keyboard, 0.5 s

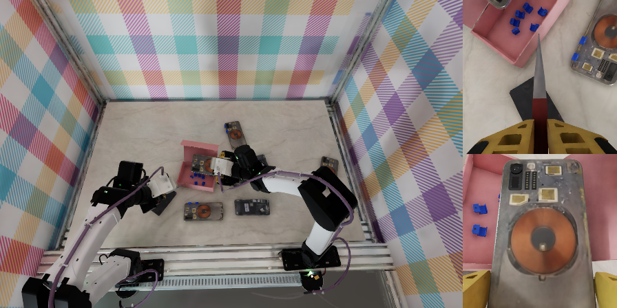R -23 876 467, -67 60 44, 15 -46 87, 72. L -225 827 337, 33 85 40, 47 22 -86, 9. Camera 965, 2 86 52, 100 -2 0

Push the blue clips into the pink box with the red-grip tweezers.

R> x18 L> a39 f29 s12 q18 l10 x9
